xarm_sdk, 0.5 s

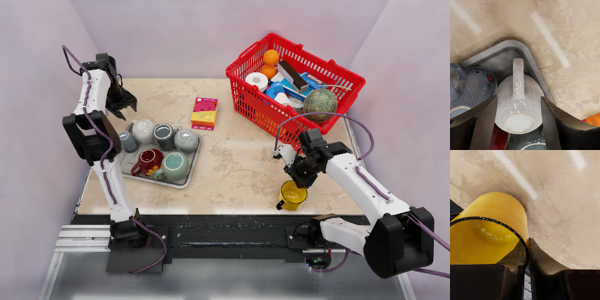R 173 -256 87, 11 18 -98, 76 -64 -3, 6. L 467 406 117, 19 17 -97, 79 -61 4, 51. Camera -108 11 855, 48 0 -88, 0 -100 0
right.set_servo_cartesian([173.4, -256.2, 87.1, -178.0, -12.0, 49.4])
right.set_gripper_position(55)
left.set_servo_cartesian([466.7, 406.3, 117.3, 177.4, -14.4, 53.0])
left.set_gripper_position(497)

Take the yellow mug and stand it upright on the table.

right.set_servo_cartesian([186.6, -254.5, 78.2, -179.6, -18.7, 50.0])
right.set_gripper_position(0)
left.set_servo_cartesian([464.3, 403.3, 71.0, 179.4, -12.0, 52.0])
